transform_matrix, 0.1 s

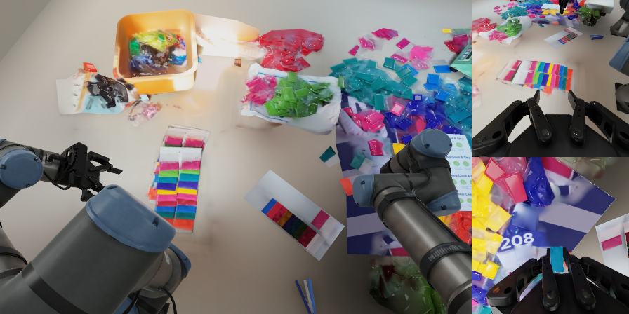R 533 -301 72, 1 4 -100, -66 75 2, 29. L 336 459 165, 25 -64 -73, -93 -36 -1, 64. Camera 62 44 996, 46 11 -88, 23 -97 0
right matrix: -0.753 -0.658 0.011 0.533 -0.657 0.753 0.040 -0.301 -0.034 0.023 -0.999 0.072; gripper: 0.029
left matrix: 0.257 -0.934 0.247 0.336 -0.685 -0.356 -0.636 0.459 0.682 -0.006 -0.731 0.165; gripper: 0.064

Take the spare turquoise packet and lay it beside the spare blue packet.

right matrix: -0.732 -0.682 0.017 0.530 -0.680 0.731 0.057 -0.288 -0.051 0.030 -0.998 0.083; gripper: 0.000
left matrix: 0.255 -0.935 0.245 0.338 -0.688 -0.354 -0.634 0.450 0.679 -0.007 -0.734 0.174; gripper: 0.065
